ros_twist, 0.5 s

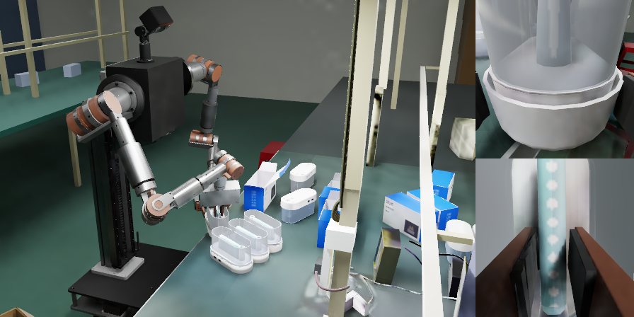R 306 -133 82, -20 36 -91, 86 51 2, 18. L 254 -49 30, 51 -85 -14, -86 -51 1, 72. Camera 950 -1674 906, -32 88 -34, 94 34 0

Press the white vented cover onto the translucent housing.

right_twist: {linear: {x: 0.002, y: -0.004, z: 0.006}, angular: {x: -0.02, y: -0.02, z: 0.01}}
right_gripper: {position: 0.000}
left_twist: {linear: {x: -0.001, y: -0.001, z: -0.003}, angular: {x: 0.02, y: 0.02, z: -0.01}}
left_gripper: {position: 0.061}
